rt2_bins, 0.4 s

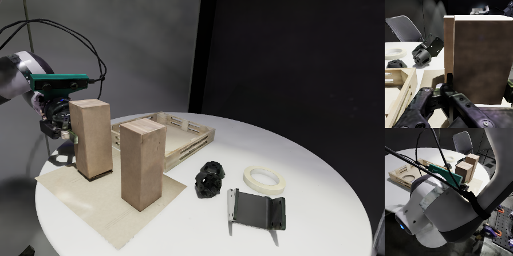R 432 38 102, -10 -99 -12, -100 10 -1, 62. Camera 181 -375 313, 82 45 -36, 51 -85 12

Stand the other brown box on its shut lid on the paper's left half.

0 128 128 128 128 128 128 188
